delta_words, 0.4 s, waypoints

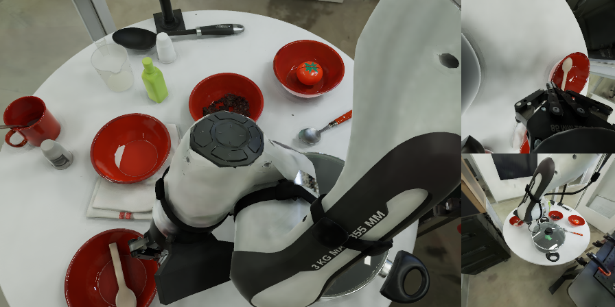R -132 598 114, -37 92 -16, -85 -40 -34, 1. Camera 667, -2 89 46, 100 2 0

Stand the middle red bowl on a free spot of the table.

R left 5 down 4 cw 1 tipleft 1 close 1
